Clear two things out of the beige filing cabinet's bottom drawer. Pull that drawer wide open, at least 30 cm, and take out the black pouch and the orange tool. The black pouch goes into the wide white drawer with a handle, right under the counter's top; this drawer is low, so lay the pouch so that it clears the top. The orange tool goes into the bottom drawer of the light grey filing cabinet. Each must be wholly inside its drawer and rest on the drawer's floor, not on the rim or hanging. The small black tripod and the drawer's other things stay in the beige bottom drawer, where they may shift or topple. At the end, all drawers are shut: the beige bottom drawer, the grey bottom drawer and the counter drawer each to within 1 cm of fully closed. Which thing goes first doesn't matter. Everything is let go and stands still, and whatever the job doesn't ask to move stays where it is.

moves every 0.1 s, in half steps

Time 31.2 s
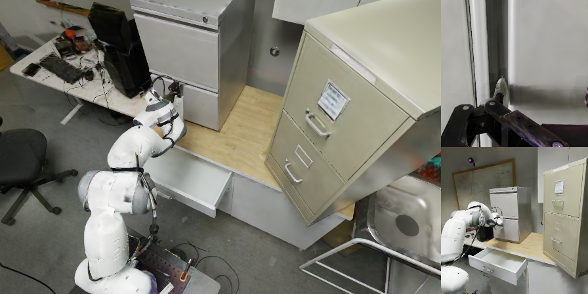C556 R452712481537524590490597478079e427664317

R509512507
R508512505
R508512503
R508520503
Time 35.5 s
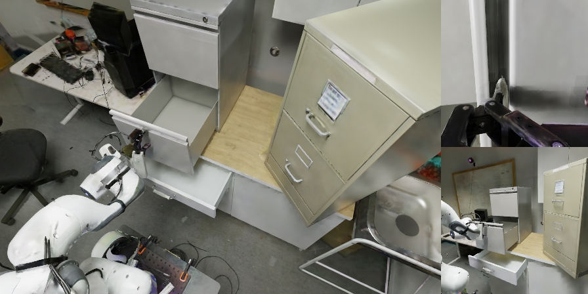C556 R422712409537523590490597480079e406647250

R495488459488500501500
R489484435494500500500
R507480414492508499465
R528480400490514499465
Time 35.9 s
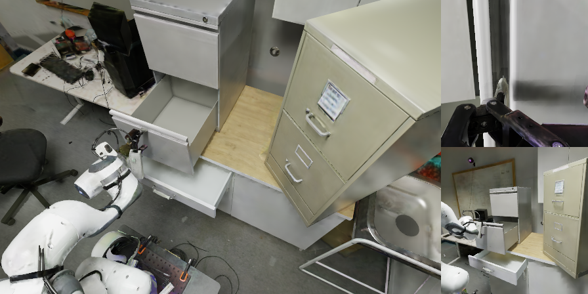C556 R420711405536530588487595473072e404649245

R566478397482526499467
R592480399476532498477
R610484402470538500486
R616490403466540501494
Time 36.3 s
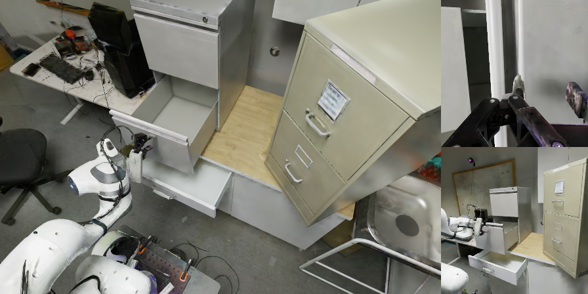C556 R432706395548541578479591464044e400653235

R624498406464540501500
R620504409464536503500
R621510419468534503500
R624506428474532504500
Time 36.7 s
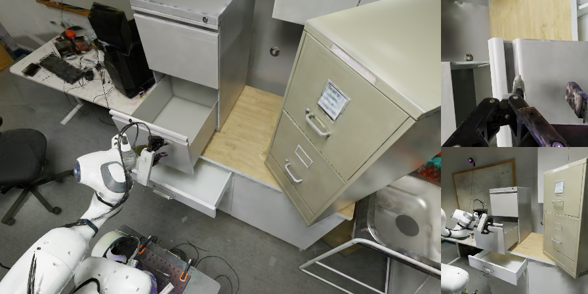C556 R451704384559554560469584455044e402655230

R635504439480530502500
R643504445486528503500
R654506452490528501500
R660508455490528501500
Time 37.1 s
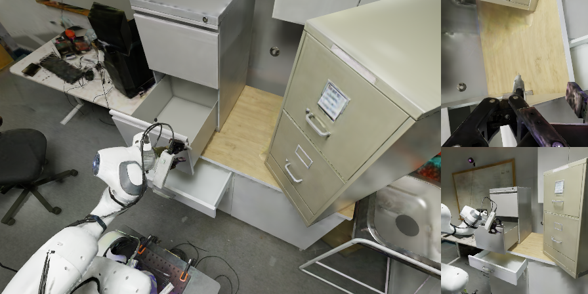C556 R472704377565559549461580456044e404654232

R662506459492526499500
R661504465492524497500
R661504467494524498500
R661504469494524498500
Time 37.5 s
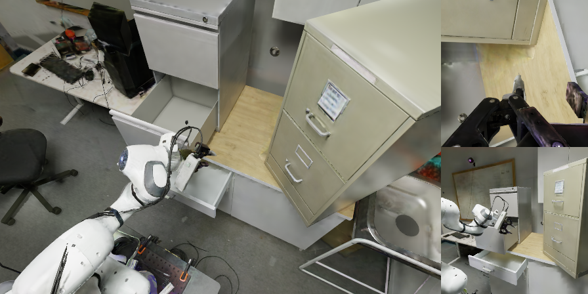C556 R496704371569561539454579460044e406651239

R659502471494524500500
R659502473492522499500
R661502475492522499500
R661502475494522498500
